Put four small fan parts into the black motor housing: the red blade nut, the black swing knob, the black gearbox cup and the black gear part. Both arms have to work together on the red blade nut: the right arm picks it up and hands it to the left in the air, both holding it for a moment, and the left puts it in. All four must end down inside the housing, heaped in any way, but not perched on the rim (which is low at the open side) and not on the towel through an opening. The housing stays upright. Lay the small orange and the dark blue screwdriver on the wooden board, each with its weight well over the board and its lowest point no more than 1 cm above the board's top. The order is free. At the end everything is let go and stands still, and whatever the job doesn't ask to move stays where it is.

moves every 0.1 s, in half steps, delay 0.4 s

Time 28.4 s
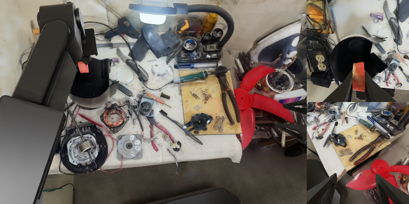C568 R604638296434564539551500586065e698609230 L466627326498599510598500520017e464571242

L507578496
L508596492494502499490
L503604488492502498490
L496594489494500499490
L492560490
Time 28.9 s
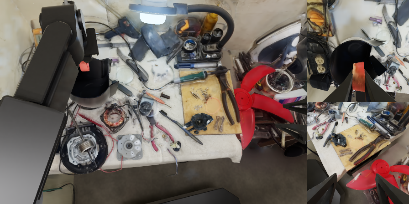C568 R604638296434564539551500586065e698609230 L467630327497599514598500520017e463573243

L494556488
L494556492
L494566488
L495552487
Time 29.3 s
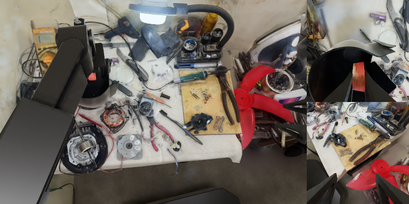C568 R604638296434564539551500586065e698609230 L468645327497599512598501519017e462579245

L494540488
L492536490
L493542488
L493542488
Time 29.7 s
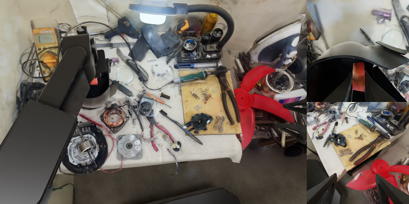C568 R604638296434564539551500586065e698609230 L468652327497599512598500519017e462583246

L494536490
L494534490
L494534490e488528499
L494534490e488528499
